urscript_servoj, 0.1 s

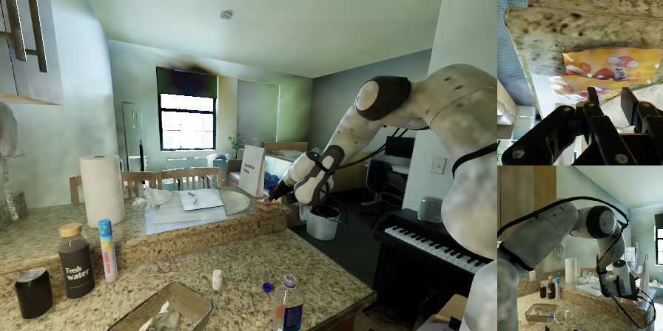R joints -29 45 13 -105 -40 192 18, 765 -131 183, 67 2 -74, -5 100 -2, 30. Camera -10 465 540, 85 -49 -19, -49 -87 3
servoj([-0.5022, 0.7769, 0.2309, -1.8323, -0.6960, 3.3505, 0.3124])
rq_move(168)

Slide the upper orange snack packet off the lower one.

servoj([-0.4603, 0.9233, 0.2169, -1.6668, -0.6696, 3.3694, 0.3036])
rq_move(169)
